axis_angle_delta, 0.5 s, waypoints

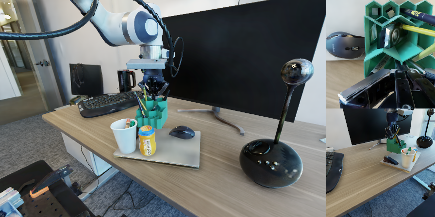R 710 109 163, -2 -1 -100, -43 90 0, 3. Camera 258 -328 383, 70 61 -37, 64 -77 -3

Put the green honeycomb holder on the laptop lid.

position: 0.4 -0.1 -4.3; rotation: 0.39 -0.65 0.65 1.5; gripper: 0.0
